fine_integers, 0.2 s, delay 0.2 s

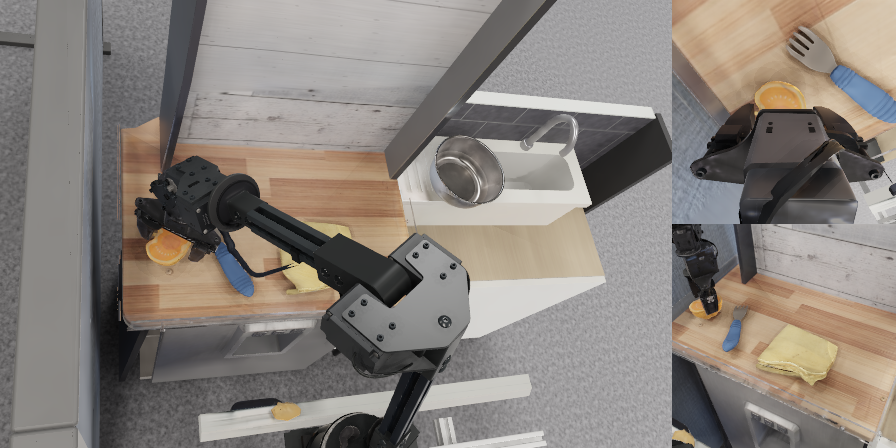R 270 186 46, -2 -1 -100, -49 -87 1, 50. Camera -3 250 720, 38 -35 -86, -13 -94 32
26960,18623,4592,30285,-7924,-219,5037

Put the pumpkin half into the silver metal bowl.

27143,18853,3481,30249,-8044,-239,5140
